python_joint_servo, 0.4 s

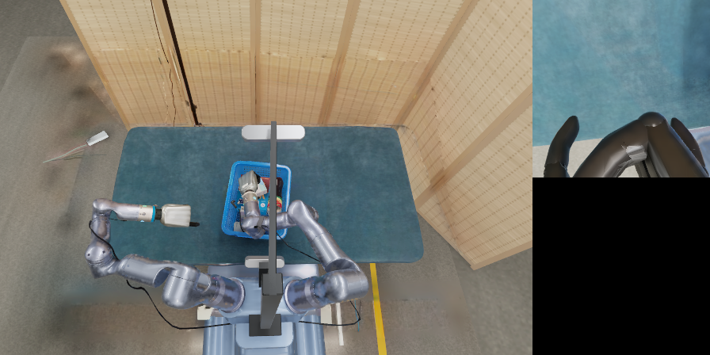R joints 103 -115 26 -62 14 70 -90, 471 52 84, 5 2 -100, 90 43 5, 87, tips -40 76 127, -49 148 129, -45 78 79, -57 79 65, -69 78 49. L joints -18 -67 -56 -54 17 -92 149, 289 318 158, 1 0 -100, -11 -99 0, 89, tips 20 75 134, 32 151 137, 36 77 86, 48 79 70, 62 79 57. Camera -173 14 1372, 48 -1 -88, 1 -100 2
right.servo_j([1.793, -1.999, 0.451, -1.090, 0.248, 1.229, -1.574])
right.gripper.move(0.087)
right.move_thumb(-0.040, 0.076, 0.127)
right.move_index(-0.049, 0.148, 0.129)
right.move_middle(-0.045, 0.078, 0.079)
right.move_ring(-0.057, 0.079, 0.065)
right.move_little(-0.069, 0.078, 0.049)
left.servo_j([-0.318, -1.162, -0.969, -0.936, 0.298, -1.605, 2.598])
left.gripper.move(0.089)
left.move_thumb(0.020, 0.075, 0.134)
left.move_index(0.032, 0.151, 0.137)
left.move_middle(0.036, 0.077, 0.086)
left.move_ring(0.048, 0.079, 0.070)
left.move_little(0.062, 0.079, 0.057)

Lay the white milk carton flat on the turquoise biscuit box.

right.servo_j([1.759, -1.864, 0.463, -1.289, 0.272, 1.304, -1.566])
right.gripper.move(0.094)
left.gripper.move(0.094)
left.move_index(0.032, 0.150, 0.137)
